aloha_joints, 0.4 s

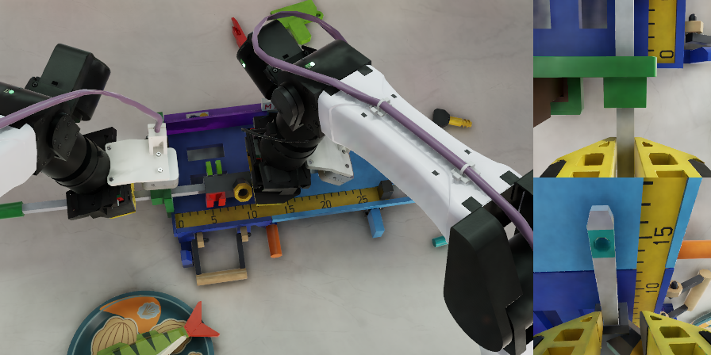R joints 34 121 102 -64 -15 117, 341 -30 83, -5 28 -96, -99 -14 1, 23. L joints -19 102 74 -52 17 62, 325 140 79, 5 -32 -95, -99 -13 0, 10. Camera 3 2 859, 40 -5 -91, -3 -100 4
[-0.338, 1.786, 1.296, -0.909, 0.298, 1.074, 0.11, 0.591, 2.120, 1.786, -1.123, -0.256, 2.036, 0.25]

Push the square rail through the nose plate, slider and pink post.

[-0.337, 1.786, 1.286, -0.898, 0.296, 1.073, 0.09, 0.580, 2.134, 1.823, -1.145, -0.228, 2.020, 0.30]
